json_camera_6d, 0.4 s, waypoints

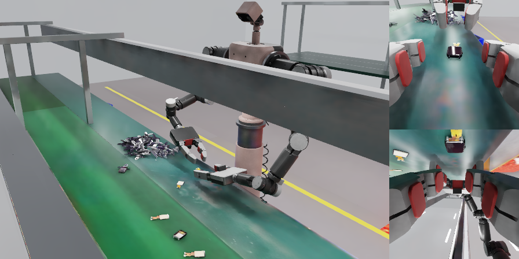R 26 161 1836, 41 59 -69, 90 -16 40, 46. L 60 215 1789, -50 -2 87, 86 -15 49, 106. Base. Camera 855, 0 -94 -34
{"right": {"position": [0.026, 0.161, 1.836], "rotation": [-0.123, 0.788, 0.603, 0.902, -0.165, 0.399], "gripper": 0.046}, "left": {"position": [0.060, 0.215, 1.789], "rotation": [-0.121, -0.988, -0.092, 0.860, -0.151, 0.488], "gripper": 0.106}, "base": [0.000, 0.000, 0.000]}

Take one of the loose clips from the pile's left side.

{"right": {"position": [-0.021, 0.106, 1.942], "rotation": [0.005, 0.810, 0.587, 1.000, 0.008, -0.020], "gripper": 0.046}, "left": {"position": [0.060, 0.215, 1.789], "rotation": [-0.121, -0.988, -0.092, 0.860, -0.151, 0.488], "gripper": 0.106}, "base": [0.000, 0.000, 0.002]}
